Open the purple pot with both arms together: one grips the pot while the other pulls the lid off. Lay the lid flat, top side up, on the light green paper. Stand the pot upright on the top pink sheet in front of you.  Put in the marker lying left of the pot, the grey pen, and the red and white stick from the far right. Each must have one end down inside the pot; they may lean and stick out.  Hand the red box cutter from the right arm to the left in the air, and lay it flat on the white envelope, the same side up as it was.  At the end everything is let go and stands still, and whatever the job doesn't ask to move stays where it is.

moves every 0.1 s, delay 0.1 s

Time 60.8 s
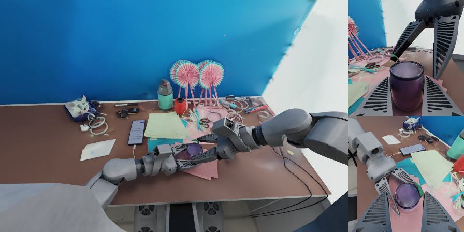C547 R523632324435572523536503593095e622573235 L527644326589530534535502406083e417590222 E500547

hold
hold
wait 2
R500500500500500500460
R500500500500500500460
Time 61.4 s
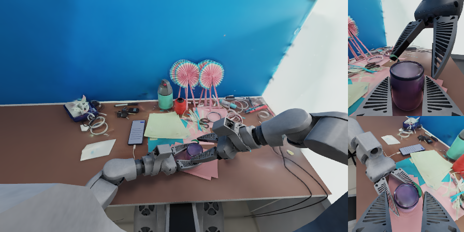C547 R523632324435572524536502593085e622573235 L527644326589530534535502406083e417590222 E500547

R500500500500500500460
R499500498499499500460
R499500498499499500460
R499500499500500500460
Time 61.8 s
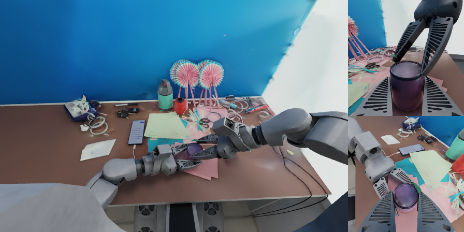C547 R523632325435572524536502593064e622573235 L527644326589530534535502406083e417590222 E500547

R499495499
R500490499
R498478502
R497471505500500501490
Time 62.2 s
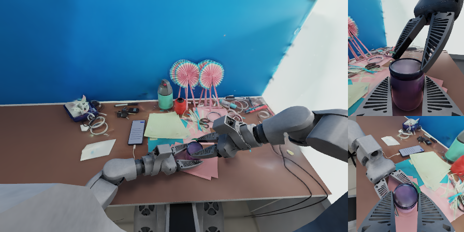C547 R523629324435572524536502593064e621574237 L527644326589529534535502406083e417590222 E500547

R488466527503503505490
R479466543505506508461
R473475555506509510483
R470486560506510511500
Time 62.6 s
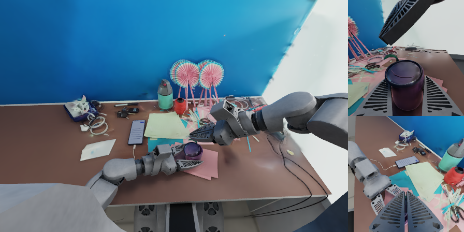C547 R517618334431566529541502591002e618578244 L527644326589529534535502406083e417590222 E500547

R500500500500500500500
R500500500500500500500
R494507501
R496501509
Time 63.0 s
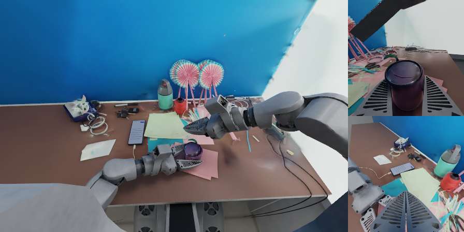C547 R512617340428562533544503590000e613582247 L527644326589530534535502406083e417590222 E500547

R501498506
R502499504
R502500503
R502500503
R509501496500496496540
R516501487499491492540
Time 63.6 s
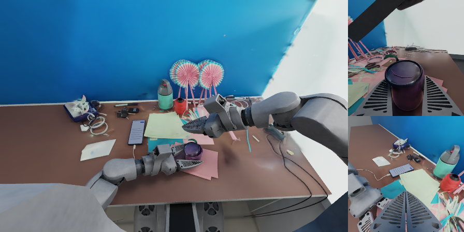C547 R511617342428561533545504589000e612583247 L527644326589530534535502406083e417590222 E500547

R526500477497485487540
R534500470496480483540
R530509470497480482540
R524515478499483484535
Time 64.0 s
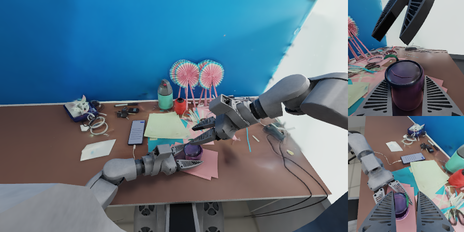C547 R519618332434573516526502596061e622571256 L527644326589530534535502406083e417590222 E500547

R506520492500490491519
R491523504501497497508
R486518505
R489513504
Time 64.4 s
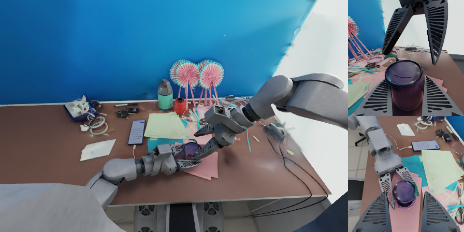C547 R522629326444582505511501599095e624567263 L527644326589530534535502406083e417590222 E500547

R493510503
R495507502
R498504502
hold
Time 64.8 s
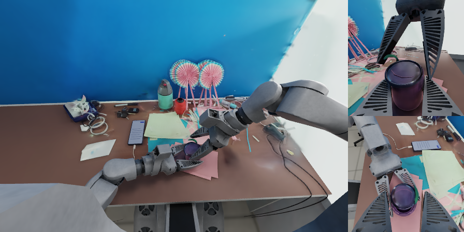C547 R519632327443582505511501599095e621570263 L527644326589530534535502406083e417590222 E500547

hold
hold
hold
R500500500500500500485
R500500500500500500485
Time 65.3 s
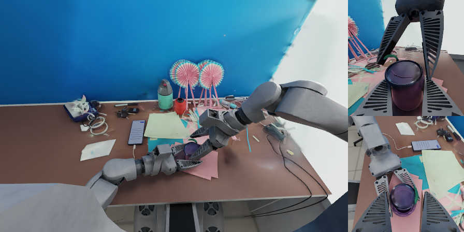C547 R519633327443582506511501599091e621570263 L527644326589530534535502406083e417590222 E500547

R500500500500500500493
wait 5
R499501498
R499501496
R499501495
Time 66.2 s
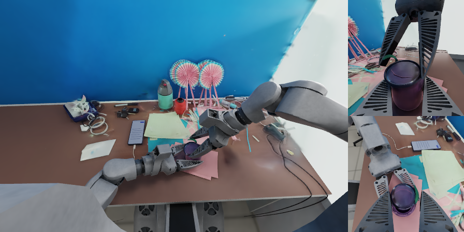C547 R519633327443582506511501599079e621570263 L527644326589530534535502406083e417590222 E500547

R499502494
R499501496
R500501497
hold
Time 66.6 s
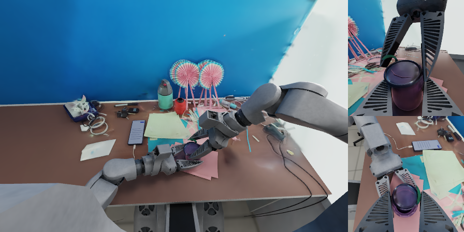C547 R518633326443582506511501599079e621570263 L527644326589530534535502406083e417590222 E500547

hold
hold
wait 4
R499499500500500501495
R499499500500500501495
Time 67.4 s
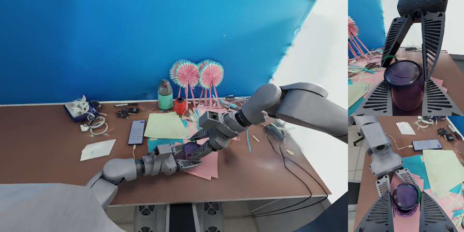C547 R519633326444582506511501599079e621570262 L527644326589530534535502406083e417590222 E500547

R499501498500500500490
R500501500500500500490
R500500499499500500490
R500501499499500500490
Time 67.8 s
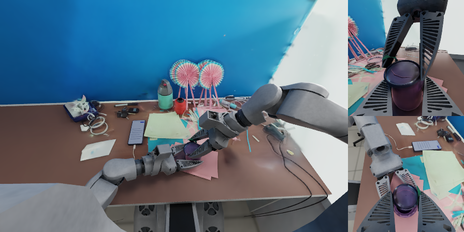C547 R518633326443582506511500599068e621570262 L527644326589530534535502406083e417590222 E500547

R500501499500500500495
R500500499500500500495
R500500499500500500495
R500500500500500500505
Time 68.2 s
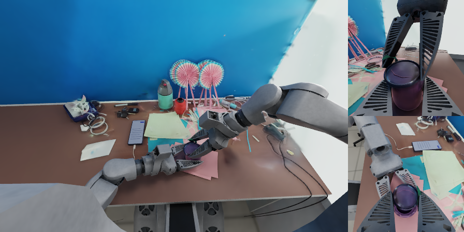C547 R518633326443582506511501599067e621570262 L527644326589530534535502406083e417590222 E500547

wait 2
R500499500
R501498500
R501497500
R500496499
R500497499
hold
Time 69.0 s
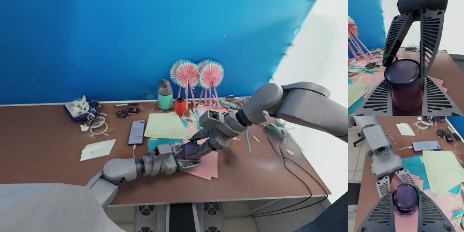C547 R519632326443582506512501599067e621570262 L527644326589530534535502406083e417590222 E500547

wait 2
R499493500
R499488500
R497478508501501501500
R494470515502502503500
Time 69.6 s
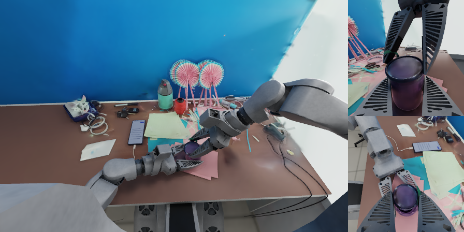C547 R519630325443582505512501599067e622570263 L527644326589530534535502406083e417590222 E500547

R487471529504505507500
R482477539505507510500
R478484545505508512500
R475488545505509513500
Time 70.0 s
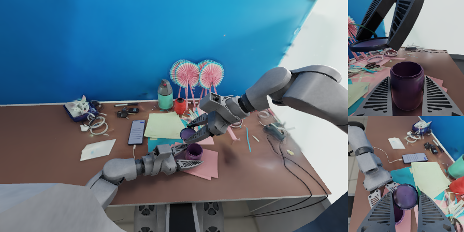C547 R514619337436575514519498598067e617573266 L527644326589530534535502406083e417590222 E500547

R475502543504511512500
R475516539502513511500e474527490
R476529532499514507500
R477535528498514504500
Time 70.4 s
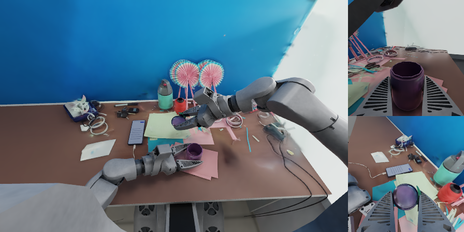C547 R505621354429564529536498593067e608583264 L527644326589530534535502406083e417590222 E500547

R478535530497516500500
R479534532495517498500
R479530532495515497500
R480528532496514497500
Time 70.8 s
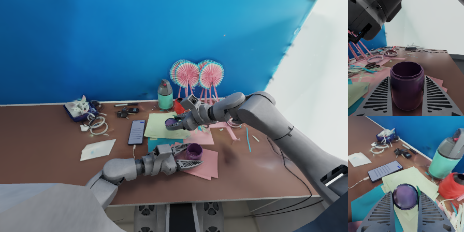C547 R497637365437567539556503583067e591593265 L527644326589530534535502406083e417590222 E500547

R486526523498510498500
R490524514499505499500
R496519509
R498513506
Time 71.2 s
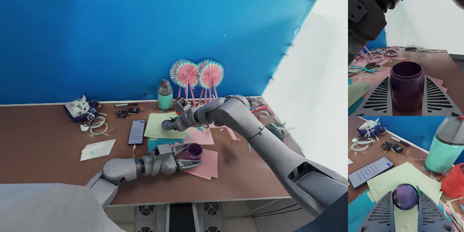C547 R492649372444570543565505576067e578596267 L527644326589530534535502406083e417590222 E500547

R500505506
R500502504
R500500503
R500499503
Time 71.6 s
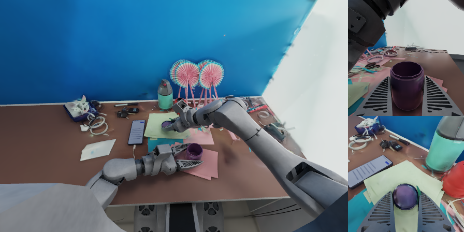C547 R492651373444570544565505576067e578596267 L527644326589530534535502406083e417590222 E500547

R500499503
R500499503
R500499502
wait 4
R500500500500500500515
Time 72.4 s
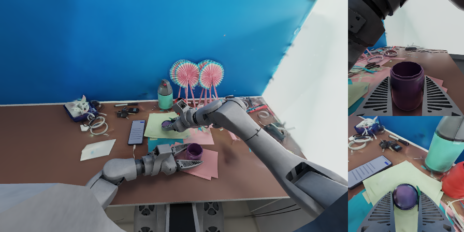C547 R492651373444570544565504576067e578596267 L527644326589530534535502406083e417590222 E500547

R500500500500500500515
R500500500500500500511
hold
hold
